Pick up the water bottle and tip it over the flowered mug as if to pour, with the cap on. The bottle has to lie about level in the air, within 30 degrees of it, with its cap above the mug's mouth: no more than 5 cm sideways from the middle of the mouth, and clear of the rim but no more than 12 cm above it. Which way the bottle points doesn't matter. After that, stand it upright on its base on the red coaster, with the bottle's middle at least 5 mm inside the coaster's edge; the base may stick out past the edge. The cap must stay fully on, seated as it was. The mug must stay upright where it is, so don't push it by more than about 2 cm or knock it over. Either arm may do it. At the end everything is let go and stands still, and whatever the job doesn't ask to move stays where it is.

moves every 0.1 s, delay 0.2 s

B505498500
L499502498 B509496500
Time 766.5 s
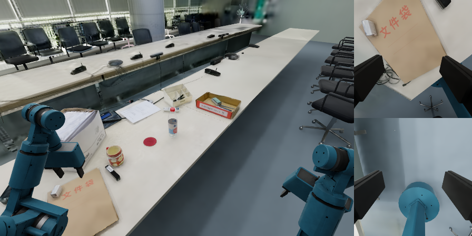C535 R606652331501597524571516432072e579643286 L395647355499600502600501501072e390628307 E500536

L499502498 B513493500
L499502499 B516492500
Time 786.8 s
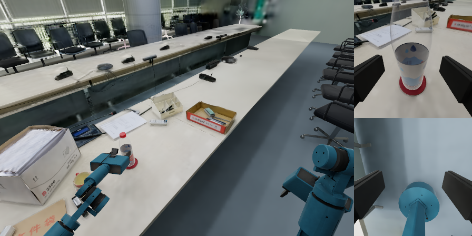C535 R607653333501597524571516432072e580644289 L430666408513537592599500486072e395656269 E500536

hold
hold
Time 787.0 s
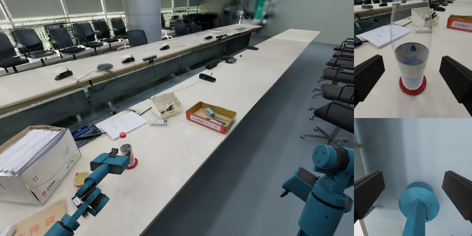C535 R607653333501597524571516432072e580644289 L430666408513537592599500486072e394656269 E500536

hold
hold
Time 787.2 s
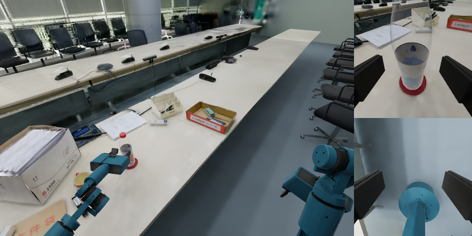C535 R607653333501597524571516432072e580644289 L430666408513537592599500486072e394656269 E500536

hold
hold
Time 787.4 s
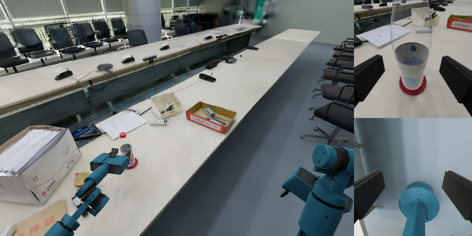C535 R607653333501597524571516432072e580644289 L430666408513537592599500486072e394656269 E500536

done
